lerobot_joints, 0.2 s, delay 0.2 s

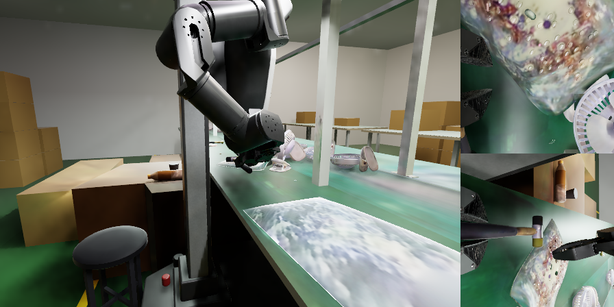R joints 68 -22 -3 -122 20 -30 60, -15 -58 68, 0 87 -49, 100 0 0, 21. L joints 98 60 16 -152 75 11 20, 41 144 77, 25 -50 -83, 5 -85 53, 29. Camera -282 -860 264, 26 95 -18, 96 -26 -1
{"right_j1.pos": 67.6, "right_j2.pos": -22.0, "right_j3.pos": -3.4, "right_j4.pos": -122.3, "right_j5.pos": 19.6, "right_j6.pos": -30.4, "right_j7.pos": 60.0, "right_grip.pos": 23, "left_j1.pos": 97.9, "left_j2.pos": 59.8, "left_j3.pos": 15.6, "left_j4.pos": -152.2, "left_j5.pos": 74.9, "left_j6.pos": 11.1, "left_j7.pos": 19.8, "left_grip.pos": 31}

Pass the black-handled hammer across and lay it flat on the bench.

{"right_j1.pos": 67.6, "right_j2.pos": -22.0, "right_j3.pos": -3.4, "right_j4.pos": -122.3, "right_j5.pos": 19.6, "right_j6.pos": -30.4, "right_j7.pos": 60.0, "right_grip.pos": 0, "left_j1.pos": 98.4, "left_j2.pos": 61.9, "left_j3.pos": 15.0, "left_j4.pos": -152.6, "left_j5.pos": 98.7, "left_j6.pos": 6.5, "left_j7.pos": 19.2, "left_grip.pos": 32}
